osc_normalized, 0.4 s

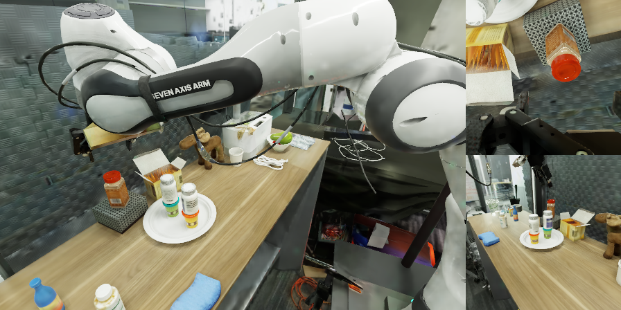R 803 97 240, 40 -17 -90, 39 92 0, 82. Camera 301 429 530, 37 -79 -49, -90 -43 0

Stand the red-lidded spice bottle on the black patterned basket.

[-0.005, -0.004, 0.005, 0.000, 0.000, 0.000, -1.00]
